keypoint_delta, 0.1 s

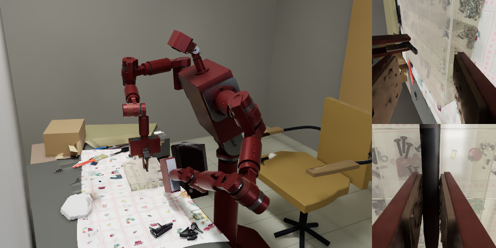R -194 787 1581, 0 100 0, -95 0 -31, 9. L -109 768 1448, -40 43 81, 18 90 -40, 30. Base. Camera 869, 0 34 94, 100 0 0

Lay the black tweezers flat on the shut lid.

R500502499494499499506499503 L500500500501504498499496502 B500500500
